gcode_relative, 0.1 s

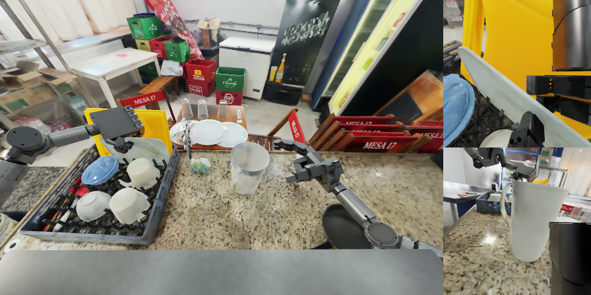R 365 -251 238, -17 94 -31, -72 10 69, 162, tips -101 4 163, -215 -173 118, -194 -199 119, -51 -80 42, -35 -101 41. L 552 435 213, 23 40 -89, 97 -14 19, 4, tips -115 69 130, -105 82 126, -71 83 111, -47 84 40, -28 103 41. Base. Camera 35 1 725, 68 -1 -73, 0 -100 1

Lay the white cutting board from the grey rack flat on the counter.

T2 G91 G1 X-1.8 Y-3.1 Z1.9 A0.0 B0.5 C-0.2 S0.3
T2 M100 (middle) -0.4 0.2 -1.6
